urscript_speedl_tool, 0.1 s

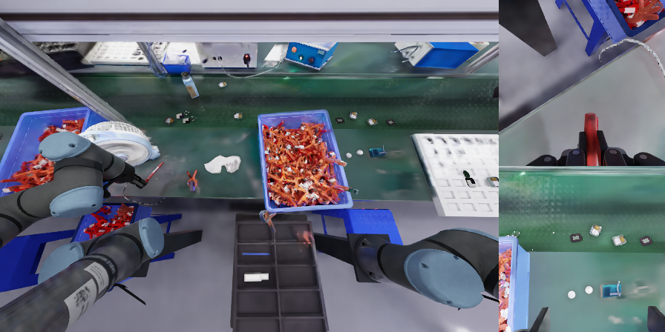R 543 211 245, 2 87 49, 100 -2 0, 88. L -469 588 160, -11 99 -2, -84 -8 54, 13. Camera 648, -1 93 37, 100 1 0

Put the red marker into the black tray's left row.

speedl(in_tool([0.000, 0.000, 0.000, 0.00, 0.00, 0.00]), a=5) # right
rq_move(0) # right
speedl(in_tool([-0.069, -0.103, -0.137, -0.07, -0.01, 0.67]), a=5) # left
rq_move(255) # left
